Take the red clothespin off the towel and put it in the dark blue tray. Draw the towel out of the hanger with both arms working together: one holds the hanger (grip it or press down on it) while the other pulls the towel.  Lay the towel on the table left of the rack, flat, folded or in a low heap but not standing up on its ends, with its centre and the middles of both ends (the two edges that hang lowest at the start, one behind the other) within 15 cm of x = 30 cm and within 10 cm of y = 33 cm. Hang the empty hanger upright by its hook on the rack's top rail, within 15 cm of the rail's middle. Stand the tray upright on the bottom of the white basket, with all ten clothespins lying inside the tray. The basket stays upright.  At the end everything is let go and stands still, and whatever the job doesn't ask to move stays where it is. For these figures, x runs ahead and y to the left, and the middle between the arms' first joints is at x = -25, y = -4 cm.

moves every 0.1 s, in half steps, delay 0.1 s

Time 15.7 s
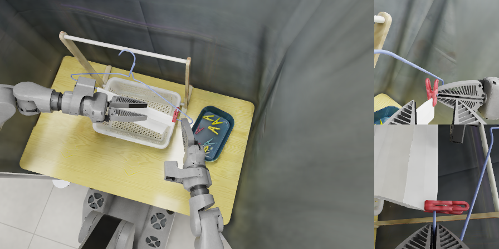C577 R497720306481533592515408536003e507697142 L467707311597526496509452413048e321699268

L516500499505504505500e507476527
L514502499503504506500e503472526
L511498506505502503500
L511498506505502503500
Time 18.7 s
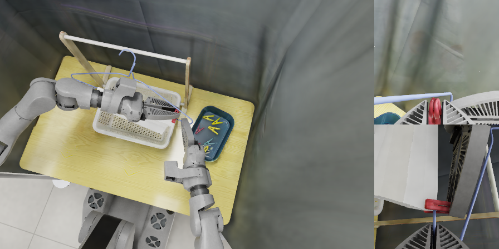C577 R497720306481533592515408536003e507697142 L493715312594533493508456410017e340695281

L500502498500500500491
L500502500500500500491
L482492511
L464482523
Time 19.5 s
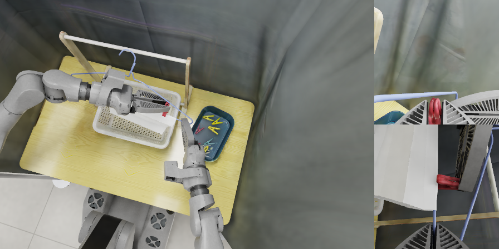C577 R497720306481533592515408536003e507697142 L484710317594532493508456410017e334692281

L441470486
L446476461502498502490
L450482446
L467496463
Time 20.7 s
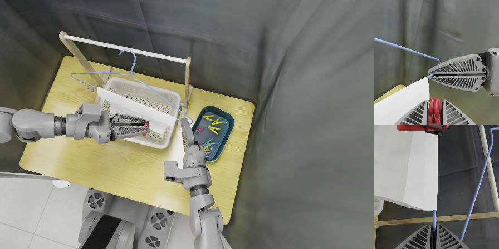C577 R497720306481533592515408536003e507697142 L468715299592538510522473406017e315697264

L500540457507494505490
L501550459513490506490
L502558443513490506490
L501538459507494503490
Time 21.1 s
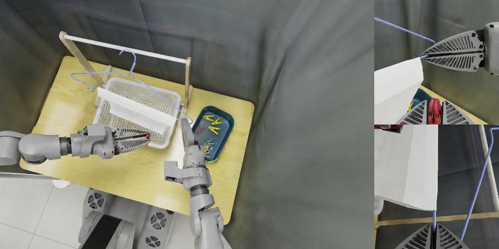C577 R497720306481533592515408536003e507697142 L468724291589541520529482406017e313702257

L506538466505494503490
L511554470509490504490
L517560458509492504490
L511536472504494501490
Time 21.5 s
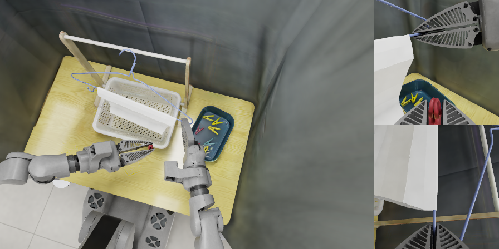C577 R497720306481533592515408536003e507697142 L469734284586542527535489407017e315706251

L515536483502494502490
L521554484503494504490
L527566481503492506490
L519542491503494504490e526528477
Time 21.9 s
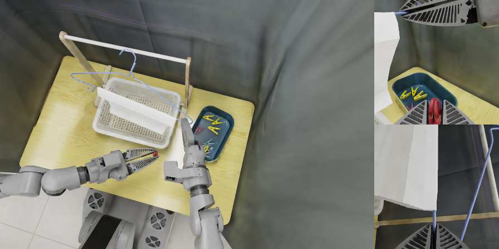C577 R497720306481533592515408536003e507697142 L473744280584544532539493408017e319711248

L523540494500496502490
L529556493499496504490
L537566491497494505490
L527538501
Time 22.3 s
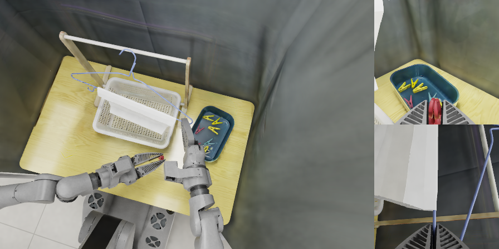C577 R497720306481533592515408536003e507697142 L478754278581546535542495409017e325717244

L531534504500496502490
L540546509501496504490
L548556509499496504490
L532532510
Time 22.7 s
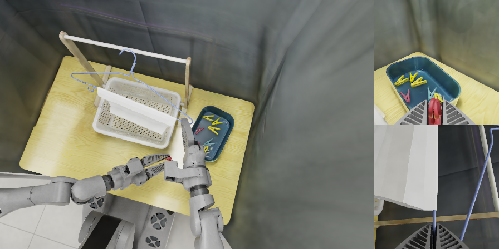C577 R497720306480533592515408536003e507697142 L484764278579549537545496411017e334721244

L537526516501496504490
L549534522501496506490
L559540524501498506490
L538524519
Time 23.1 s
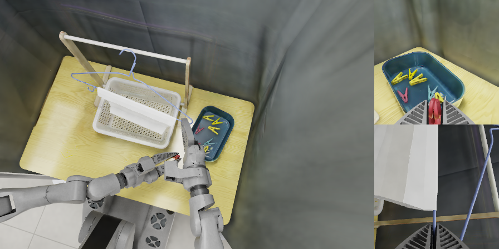C577 R497720306480533592515408536003e507697142 L492772281576551539547497412017e344723245

L543514523500498502490e549504501
L554520529501498504490e564502507
L559522534499498504490
L543512525
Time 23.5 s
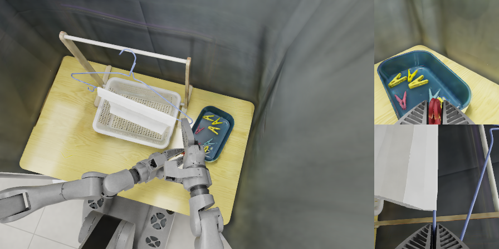C577 R497720306480533592515408536003e507697142 L501777286574553540548499412017e355723246

L537508522500500502490
L534510520
L534506518500500502490
L527504513
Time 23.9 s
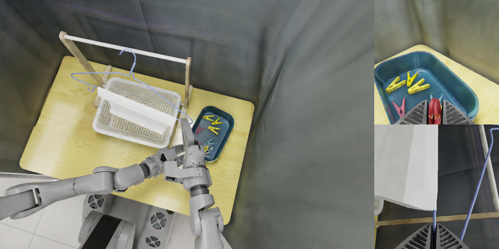C577 R497720306480533592515408536003e507697142 L508779290573555540549500413017e363722249

L522504510500500502490
L518504509
L516502507
L513502506
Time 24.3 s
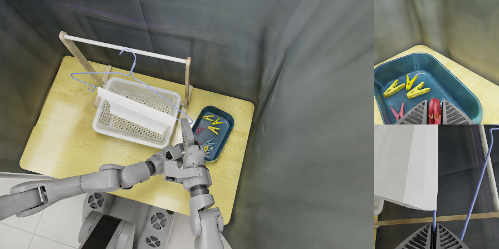C577 R497720306480533592515408536003e507697142 L512780293572556541549500413017e368720251

L513502506
L511502506500500502490
L511502506
L507502503
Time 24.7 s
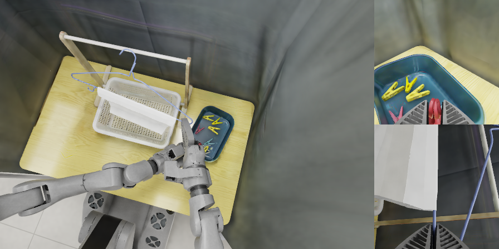C577 R497720306480533592515408536003e507697142 L514781294572556541549500413017e371719251

L502502502
hold
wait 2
L506530501
L513558502
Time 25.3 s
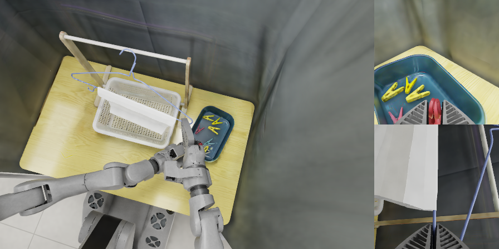C577 R497720306480533592515408536003e507697142 L515782294572556541549501413017e372719252

L513560506
L514550510
L514538510
L512530508
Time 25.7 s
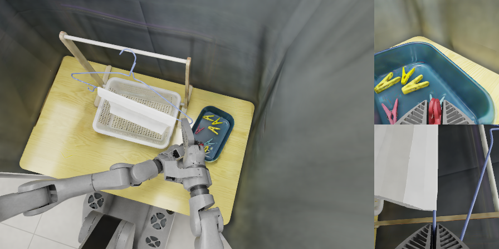C577 R497720306480533592515408536003e507697142 L517793295572557541549501413017e376718252

L509518506
L509512503
L506504501502500500517
L504500499502500500517
